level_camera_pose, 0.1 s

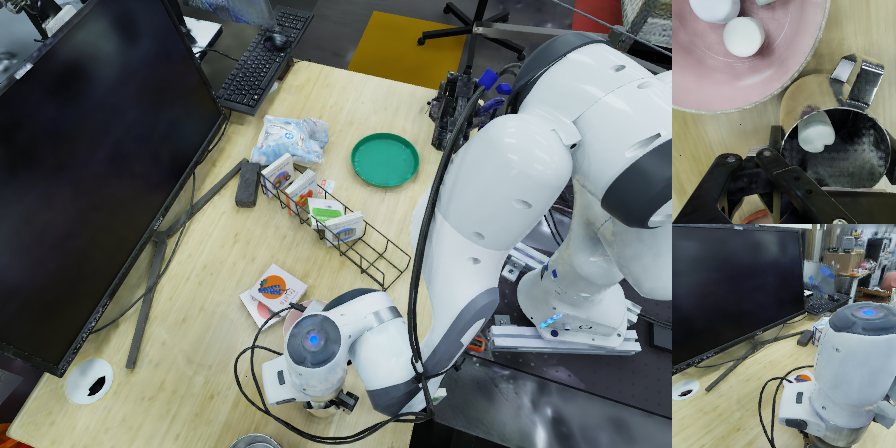R -27 910 174, 1 100 1, 86 0 -52, 70. Camera 972, 0 85 52, 100 0 0
R493727293501600501586500448070

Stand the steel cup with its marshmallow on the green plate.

R495718293500600500586500448030
